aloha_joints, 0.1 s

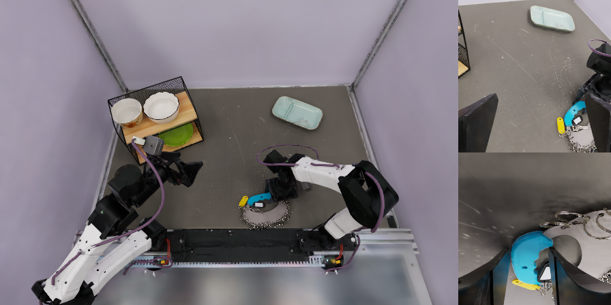R joints 39 88 43 -44 -2 117, 168 -116 12, -2 5 -100, -97 -22 1, 41. L joints -38 25 45 -27 -2 -18, 183 162 305, 81 -57 -14, -52 -80 30, 91. Camera -165 16 960, 49 3 -87, 0 -100 -3
[-0.664, 0.440, 0.780, -0.468, -0.042, -0.311, 0.99, 0.689, 1.529, 0.756, -0.769, -0.031, 2.040, 0.45]

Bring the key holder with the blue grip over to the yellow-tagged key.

[-0.664, 0.440, 0.780, -0.468, -0.042, -0.311, 0.99, 0.698, 1.551, 0.785, -0.783, -0.034, 2.036, 0.52]
